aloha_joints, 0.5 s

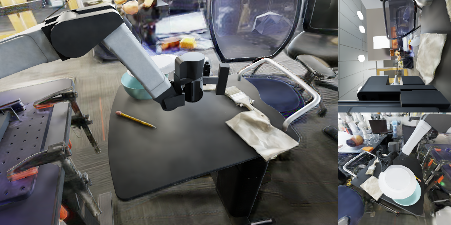R joints 1 170 108 60 -65 93, 551 181 122, 41 91 -2, -7 2 -100, 3. Camera 338 -426 422, 20 76 -62, 95 -31 -7
[0.017, 2.964, 1.882, 1.050, -1.133, 1.616, 0.04]

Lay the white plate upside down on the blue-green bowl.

[0.047, 3.019, 1.921, 1.063, -1.222, 1.647, 0.00]
